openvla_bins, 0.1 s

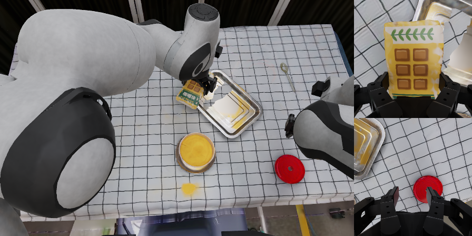R 350 52 646, 0 38 93, 94 31 -12, 46. L 64 -109 810, 1 40 92, 87 44 -21, 73. Camera 779, 0 -38 -93

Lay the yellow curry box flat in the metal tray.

128 128 128 128 128 128 139 139 133 126 128 130 133 99
